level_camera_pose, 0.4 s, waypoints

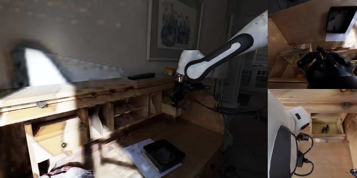R 259 272 784, -10 96 26, -87 4 -48, 10. Camera 539, 0 21 98, 100 0 0
R565568446490596526413504452010

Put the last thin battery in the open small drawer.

R577561470477588542412500452000
